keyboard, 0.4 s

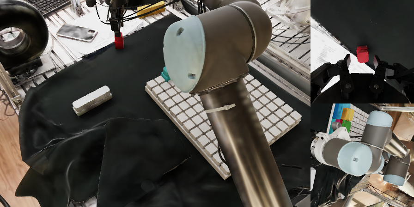R -122 635 812, 0 100 0, -8 0 -100, 56. Camera 716, 1 80 60, 100 -2 0

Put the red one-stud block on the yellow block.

> w1 x1
